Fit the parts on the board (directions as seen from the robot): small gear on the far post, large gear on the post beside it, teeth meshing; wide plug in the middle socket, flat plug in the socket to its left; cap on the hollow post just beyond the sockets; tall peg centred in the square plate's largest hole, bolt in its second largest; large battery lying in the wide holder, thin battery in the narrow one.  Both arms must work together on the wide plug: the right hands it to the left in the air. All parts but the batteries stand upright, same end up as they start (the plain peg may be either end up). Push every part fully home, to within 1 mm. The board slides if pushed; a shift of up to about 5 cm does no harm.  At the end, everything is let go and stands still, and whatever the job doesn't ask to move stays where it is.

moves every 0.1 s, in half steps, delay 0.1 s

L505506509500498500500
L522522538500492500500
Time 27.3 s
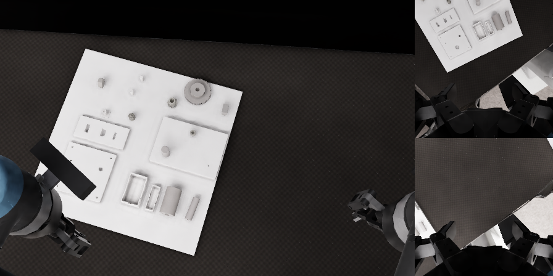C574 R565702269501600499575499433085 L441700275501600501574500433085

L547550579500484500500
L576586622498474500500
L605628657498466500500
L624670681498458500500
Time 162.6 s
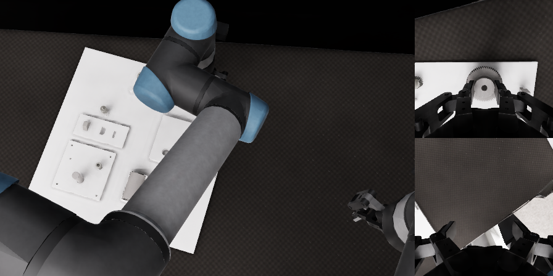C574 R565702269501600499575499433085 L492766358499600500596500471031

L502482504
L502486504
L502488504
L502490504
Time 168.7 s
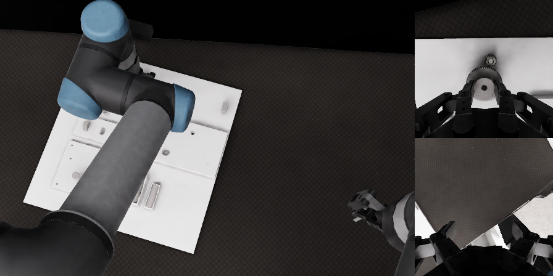C574 R565702269501600499575499433085 L455766358500600501596500471031

L502504502
hold
hold
hold
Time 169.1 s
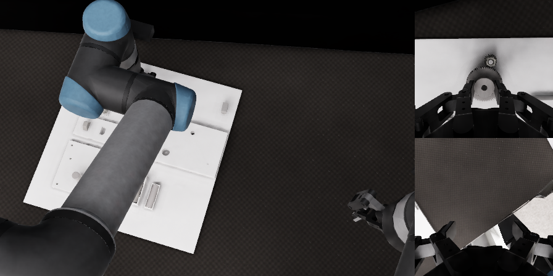C574 R565702269501600499575499433085 L455767358500600501596500471031

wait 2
L500502500
L500508500
L500508498
L500512498
L500514498
L500514498
L500516498
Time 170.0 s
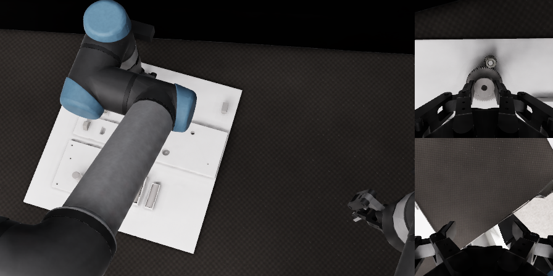C574 R565702269501600499575499433085 L455768358500600501596500471031

L500516498
L500514498
L500510498
L500508498
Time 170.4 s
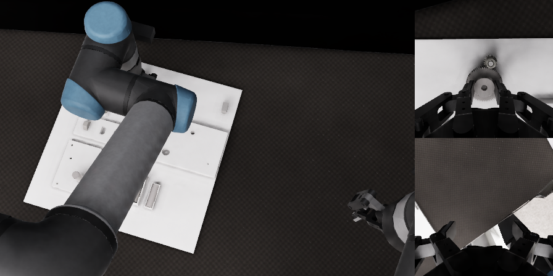C574 R565702269501600499575499433085 L455769358500600501596500471031

L500506496500500500514
L500504496500500500513
L500500498500500500513
L498498498498500500513
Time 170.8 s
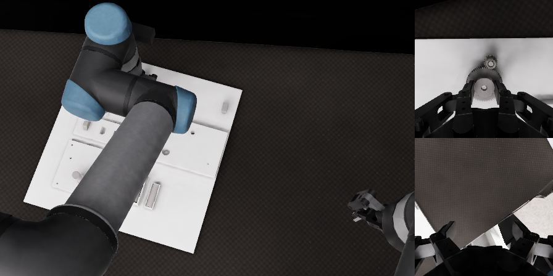C574 R565702269501600499575499433085 L455770358500600501596500471033

L498490498498500500511
L498486498
L500480500
L500474502
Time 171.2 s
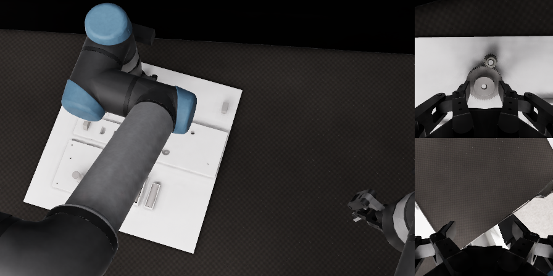C574 R565702269501600499575499433085 L455770358499600500596500471044

L500474504
L500478504
L500482504
L500484504
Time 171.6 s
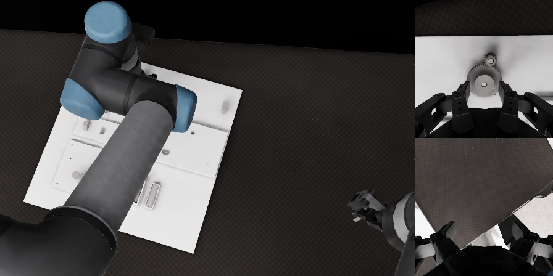C574 R565702269501600499575499433085 L455769357499600499596500471044

L500486504
L501486506
L500486504
L500490504
L500494502
